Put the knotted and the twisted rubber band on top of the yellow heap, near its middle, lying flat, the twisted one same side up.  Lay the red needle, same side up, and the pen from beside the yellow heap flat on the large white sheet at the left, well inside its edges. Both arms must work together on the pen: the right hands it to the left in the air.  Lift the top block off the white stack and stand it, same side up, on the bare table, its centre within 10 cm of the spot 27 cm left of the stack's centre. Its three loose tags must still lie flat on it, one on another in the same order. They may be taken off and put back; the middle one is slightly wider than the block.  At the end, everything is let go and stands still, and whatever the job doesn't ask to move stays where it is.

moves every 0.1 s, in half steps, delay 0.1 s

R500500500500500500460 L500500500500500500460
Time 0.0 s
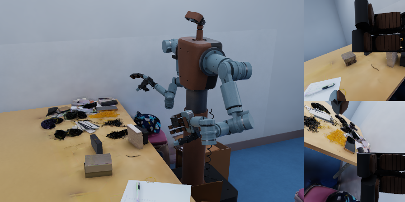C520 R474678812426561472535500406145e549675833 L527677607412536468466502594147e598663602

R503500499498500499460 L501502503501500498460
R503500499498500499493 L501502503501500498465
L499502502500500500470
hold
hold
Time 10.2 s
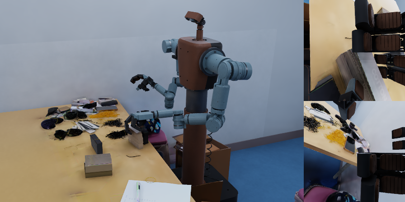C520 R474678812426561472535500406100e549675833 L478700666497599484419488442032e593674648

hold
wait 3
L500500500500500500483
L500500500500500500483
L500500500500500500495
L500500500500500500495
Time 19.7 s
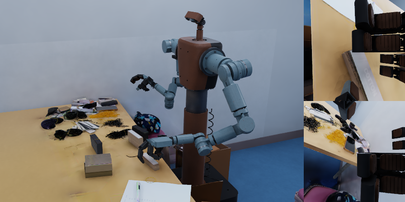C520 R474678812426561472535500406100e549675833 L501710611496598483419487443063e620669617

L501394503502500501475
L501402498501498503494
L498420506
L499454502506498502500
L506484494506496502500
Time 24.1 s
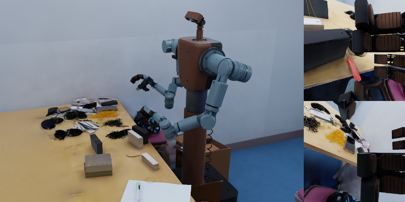C520 R474678812426561472535500406100e549675833 L494711710449584484445481581039e578669643

L496506501
L496506499
L496506499
L498504499
L498504499
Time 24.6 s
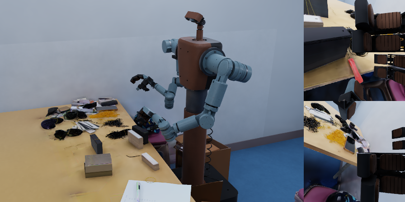C520 R474678812426561472535500406100e549675833 L493713710449584484445481581039e577669643

L496504499
L496504501
L497504501
L498502499
L496502499
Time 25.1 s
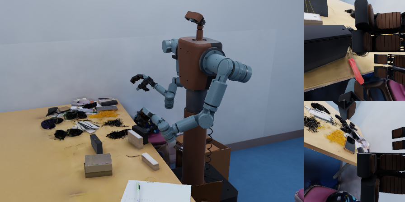C520 R474678812426561472535500406100e549675833 L492714710449584484445481581039e576668644

L496504499
L498504499
L498504499
L498504499
L498504499
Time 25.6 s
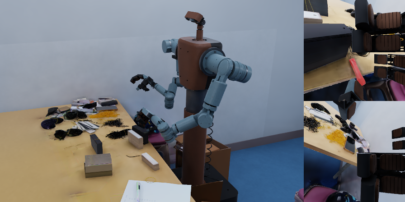C520 R474678812426561472535500406100e549675833 L491715709449584484445481581039e575668645

hold
hold
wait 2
L496508499e494498504
L491526497e479488511
L490536498e470482517
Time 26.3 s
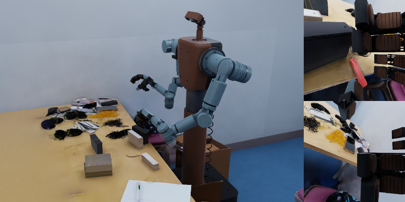C520 R474678812426561472535500406100e549675833 L490718709448584484445481581039e573667646

L496530501e476486513
L499510502e492494504
hold
hold
hold
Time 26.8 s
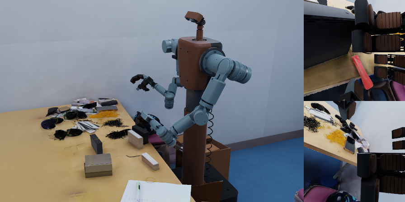C520 R474678812426561472535500406100e549675833 L489721709448584485445481581039e569664648

hold
L497502501500500500492
L497502501500500500492
hold
L499502502500500500495
L499504502500500500493
hold
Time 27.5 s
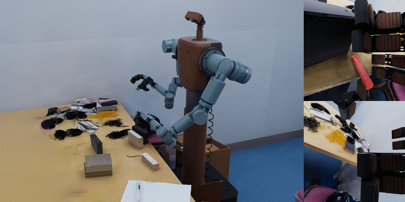C520 R474678812426561472535500406100e549675833 L489722709448584485445481581024e568663648

L497504501500500500494
L497504501500500500492
L499502502
L500502500500500500495
L500504500500500500495
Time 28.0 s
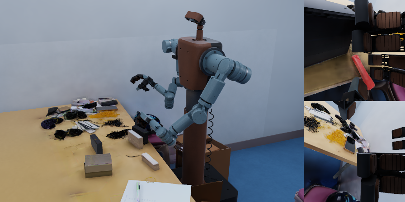C520 R474678812426561472535500406100e549675833 L489722710449584485445480581017e566662649

hold
hold
hold
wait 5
L499498502
L502496501
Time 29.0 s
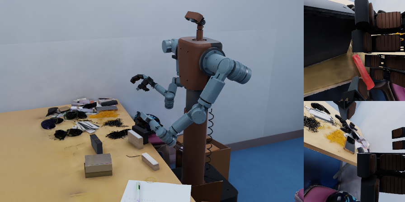C520 R474678812426561472535500406100e549675833 L489722710449585486444480581012e566662649

L504496501
L504496501
L504490501
L502488501
L502494501
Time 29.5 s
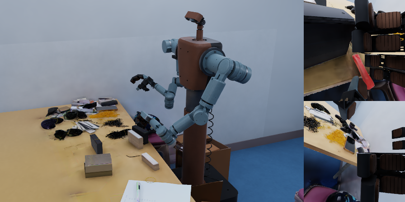C520 R474678812426561472535500406100e549675833 L489720710448584485445481581012e569664648

hold
hold
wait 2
L504486501
L508472503
L511452504
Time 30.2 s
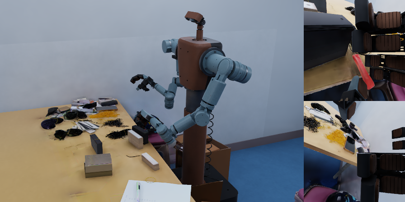C520 R474678812426561472535500406100e549675833 L490717711449584485445481581012e572666646

L513436505
L515418501
L514406497
L515406482
L515412465
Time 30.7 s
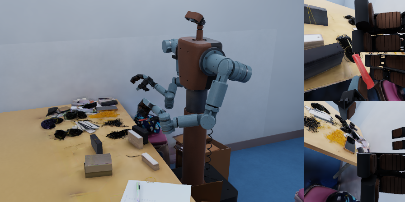C520 R474678812426561472535500406100e549675833 L494695710450585486444481581012e579669637

L515428448
L516442438
L507470462
L500492489
hold
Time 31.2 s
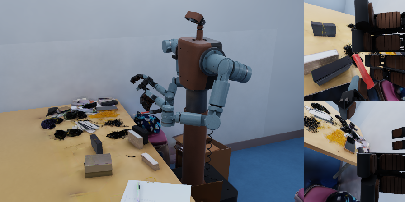C520 R474678812426561472535500406100e549675833 L497683700449584485444481581012e581668626

hold
L491498495502496501500e504502501
L473496475506488502500e507506505
L450492450509476503500e512508509
L431494420513464505500e517512511
L420500386513454505500e521514514
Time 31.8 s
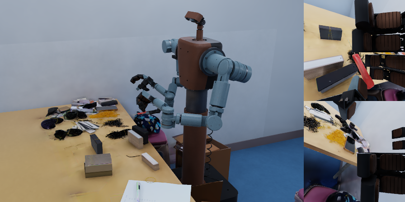C520 R474678812426561472535500406100e549675833 L489681692448584482435475572012e582669627

L421510354514446503500e522516514
L430522317514438503500e526516516
L452538291511434500500e529516515
L479554269508430496500e531516515
L514568254504428495500e533516514
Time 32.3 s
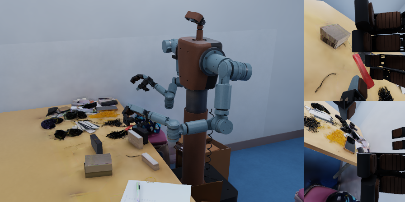C520 R474678812426561472535500406100e549675833 L471688637463585462407467516012e590673631

L554576251503430492500e534514512
L588584255500430487500e535514510
L615582276498434487500e535512510
L629572306497442486500e531510507
L632562339497450486500e530508506
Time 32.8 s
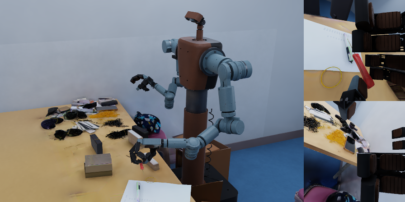C520 R474678812426561472535500406100e549675833 L495708574501586449413475457012e598677634

L622548374496458488500e524506504
L598536412497468490500e520504503
L557520453499482496500e512502502
L521508484e502500501
L505502498
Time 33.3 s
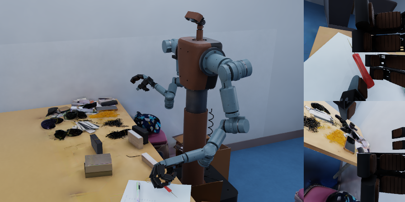C520 R474678812426561472535500406100e549675833 L516716553519584449424480438012e603678635

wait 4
L500502500
L500504500
L498504499
L500504500
L500504500
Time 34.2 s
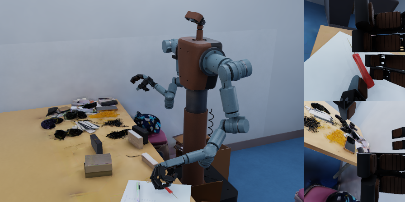C520 R474678812426561472535500406100e549675833 L517717553520584450424480438012e603678635

L500506500
L500506500
L500504500
L498504499
L498504499
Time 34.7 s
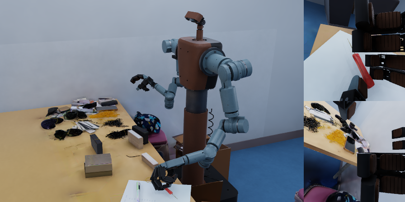C520 R474678812426561472535500406100e549675833 L517718553520584450424480438012e602678635

L500504500
L500506500
L500506500
L499504502
L500504500
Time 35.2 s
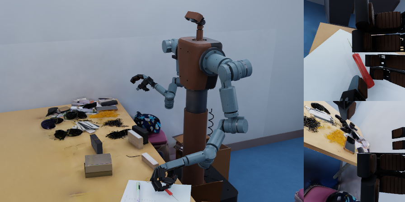C520 R474678812426561472535500406100e549675833 L517720553520584450424480438012e601678635

L500506500
L500506500
L500504500
L498504499
L498504499
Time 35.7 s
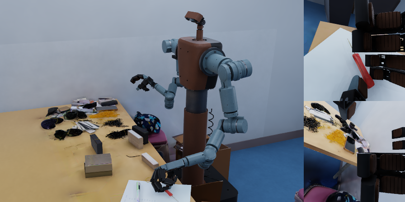C520 R474678812426561472535500406100e549675833 L517721553520584449424480438012e601677635

L500504500
L500500500
L500500500
hold
hold
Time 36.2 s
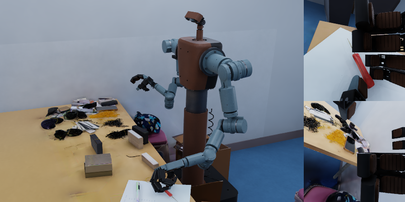C520 R474678812426561472535500406100e549675833 L516721553520584449424480438012e600677635

L500498500500500500509
L500496500500500500509
L500496500500500500510
L500494500500500500508
L500494500500500500512
L500492500500500500510
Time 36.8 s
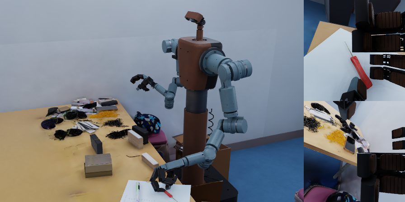C520 R474678812426561472535500406100e549675833 L516720553519584450425480437027e601677635

L500490500500500500509
L500490500498500499506
L499472502
L499454504
L499424504
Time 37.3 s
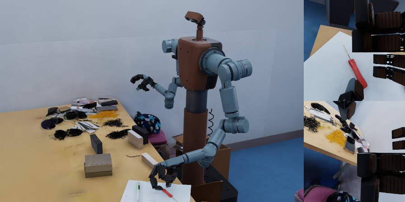C520 R474678812426561472535500406100e549675833 L516713553519585450425480437036e604677634

L498402506
L499438504
L502484501
hold
hold
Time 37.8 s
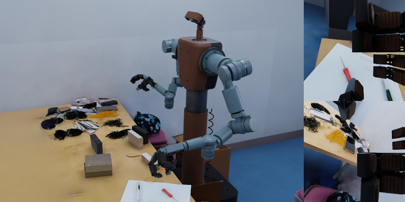C520 R474678812426561472535500406100e548675833 L516701554519584449425480438036e612677630

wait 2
R493498491499496502500e494500500
R474494467502486505500e479502499
R453490436506472506500e461502501
R437486405507458509500e442500502
R430482381511450510500e427496503
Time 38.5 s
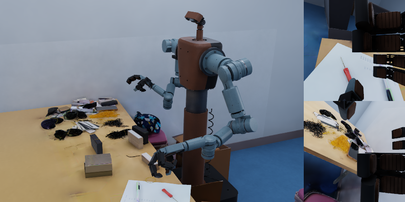C520 R467677802429559462549503413100e543675834 L516701554519584449425480438036e612677630

R429484362519442511500e414490503
R434492353526438511500e405484504
R438506354534438512500e396474505
R440524366541440511500e395464507
R438544390549446507500e397454509
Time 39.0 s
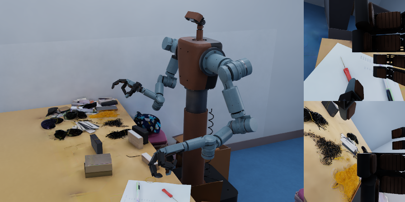C520 R447678760455568442589527462100e516669835 L516701554519584449425480438036e612677630

R432560424556454503500e400446513
R417572464559464500500e407438517
R404576506556476497500e417434517
R391574543556484497500e426430518
R389564573553494494500e439434521
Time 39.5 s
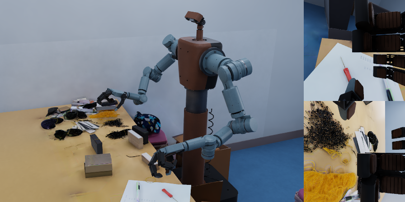C520 R425698752473593474595531509100e494654839 L516701554519584449425480438036e612677630

R384546598550504492500e449436522
R387530612543508494500e458440521
R404514608532512494500e470450519
R423504596525512494500e477458515
R442500577518510496500e484468514
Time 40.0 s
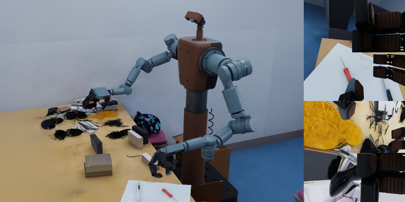C520 R398706779480597511598519511100e483640843 L516701554519584449425480438036e612677630

R469496544509506499500e493484508
R489498517e497492503
R497500503
hold
hold
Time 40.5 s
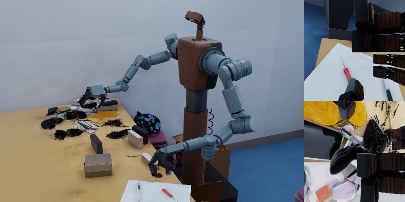C520 R394706786481597516598518509100e481636844 L516701554519584449425480438036e612677630

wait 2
R494502506508496503500
R488504510512492507500
R485502512512490509500
R486504510511490506500
R488504509509494505500
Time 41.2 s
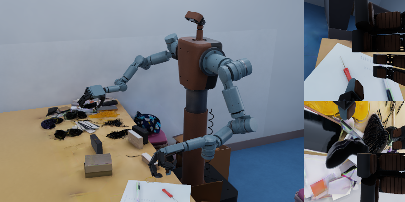C520 R391707788475594522596521517100e481637843 L516701554519584449425480438036e612677630

R490504505507494505510e509516499
R490504503507494505510e510518497
R492504505506496506505
R494506504505496504500
R494504504506496502500
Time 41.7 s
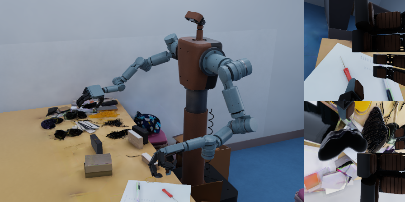C520 R388707790470592526594524523107e482639841 L516701554519584449425480438036e612677630

R492502504505496504500
R494504504503496503500
R496502501504496501500
R495504502506496502500
R495502502e509514493
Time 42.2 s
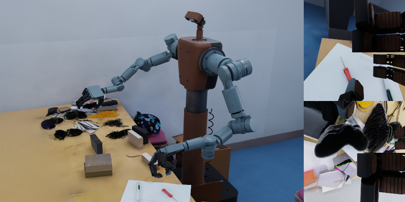C520 R387708790467590529593525527107e482641839 L516701554519584449425480438036e612677630

R497502503503498503500
R497504503
hold
R498502499
R497502501
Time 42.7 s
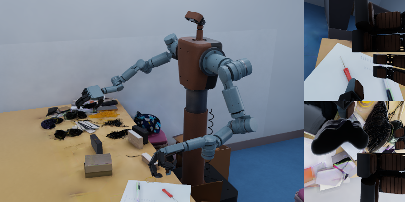C520 R386709791466589530592526528107e483643837 L516701554519584449425480438036e612677630

R497504501
R497504501
R497502501
R497502501
R497504501
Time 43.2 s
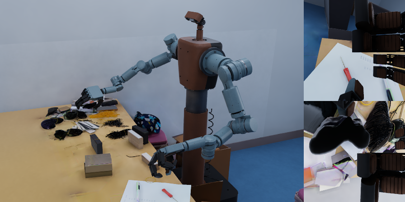C520 R385709791465589530592526528107e484644835 L516701554519584449425480438036e612677630

R499504502
hold
hold
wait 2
R500502500
R500504500
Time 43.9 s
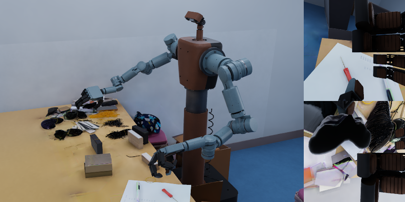C520 R385710792465589530592526529107e485646834 L516701554519584449425480438036e612677630

R500504500
R500506500
R500506500e515522482
R501504498
R501506498
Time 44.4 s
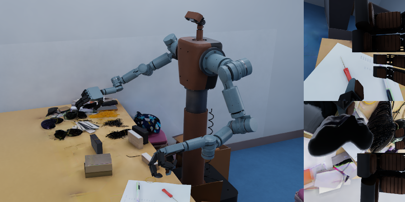C520 R385711792465589530592526529107e487649830 L516701554519584449425480438036e612677630

R500506500
R500506500
R500504500
R498502499
R500506500
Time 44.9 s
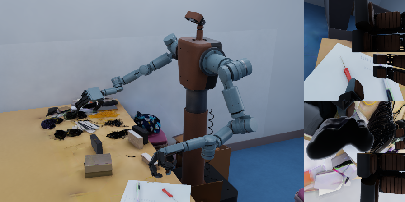C520 R385712791465589530592527529107e488651829 L516701554519584449425480438036e612677630

R500506500
R500506500
R498504499
R498502499
R500500500
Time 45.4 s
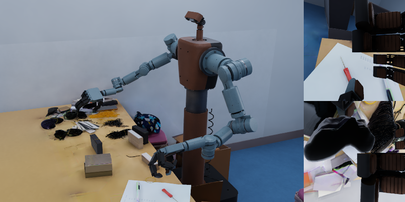C520 R385713791465589529592527528106e487651829 L516701554519584449425480438037e612677630

R500500500
hold
R501498498
hold
hold
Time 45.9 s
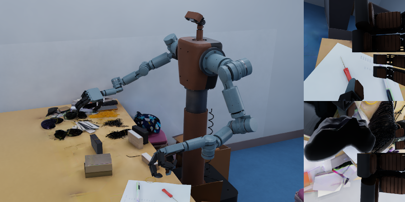C520 R385713791465589530592527529106e487651829 L516701554519584449425480438037e612677630

hold
hold
hold
R501500496
R501500492
R501500492
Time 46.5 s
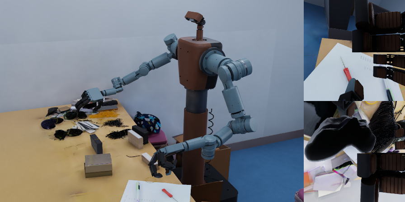C520 R385713791465589530592527529106e488652829 L516701554519584449425480438037e612677630

R503500492
R503500492
R503500492e513514494
R502500494e515514495
R502502494
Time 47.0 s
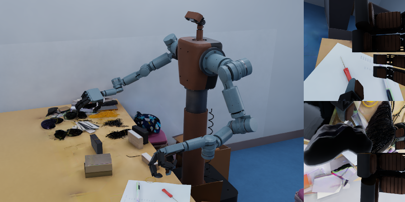C520 R386713789465589530592527529107e489653828 L516701554519584449425480438037e612677630

R501500496
R501500496
R499500496
R500500494
R501500496
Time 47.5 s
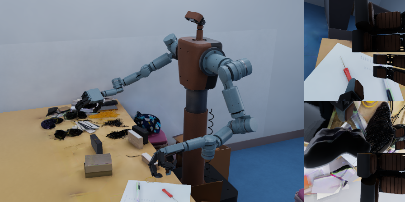C520 R386714788465589530592527529107e490654827 L516701554519584449425480438037e612677630

R501498496
R501500496
R501500496
R501498496
R501500496
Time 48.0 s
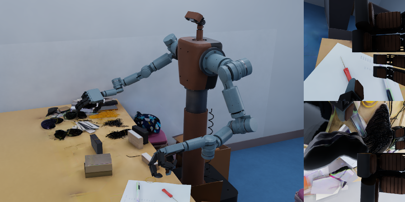C520 R386713787465589530592526529107e491655826 L516701554519584449425480438037e612677630

R501502496
hold
hold
hold
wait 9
R504496501503496499479
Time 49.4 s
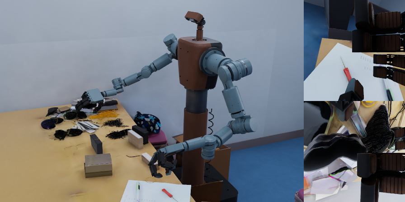C520 R386713786465589530592527529107e492656826 L516701554519584449425480438037e612677630

R508490503505492498479
R507496505507492498472
R507504505505492498477
R504504506503492497500
R502502505503494497500
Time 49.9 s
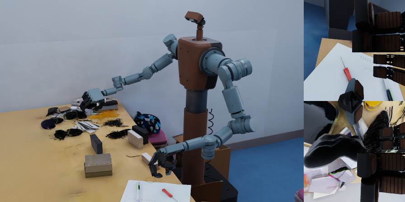C520 R389713787466589530590522537059e493657826 L516701554519584449425480438037e612677630

R501502504503496497485
R501506503503498497485
R499504502
R502504501503498499500
R502504501
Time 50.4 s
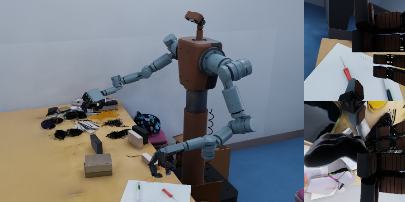C520 R389715787468589532590519539043e492656827 L516701554519584449425480438037e612677630

R501506503503498499500
R501504503
R499502502501498496500
R502504501
R499502502
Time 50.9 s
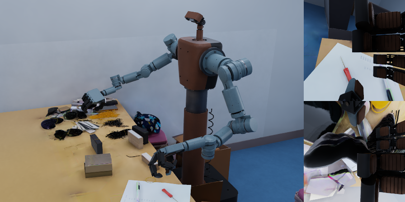C520 R389715787468589532590517541043e490654828 L516701554519584449425480438037e612677630

R500504500
R500506500
R500506500
hold
hold
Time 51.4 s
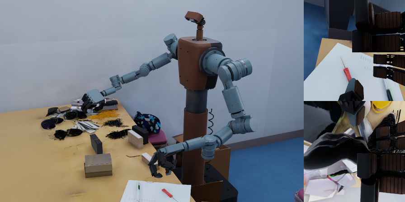C520 R389716787468589532590517541043e489653828 L516701554519584449425480438037e612677630

hold
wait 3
R501498504502500501500
R501494509504500501500
R503498510
R502502505
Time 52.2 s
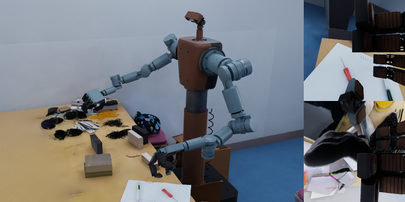C520 R389716789468588534589516542043e490654828 L516701554519584449425480438037e612677630

R501502504
R501504504
R501502503
hold
hold
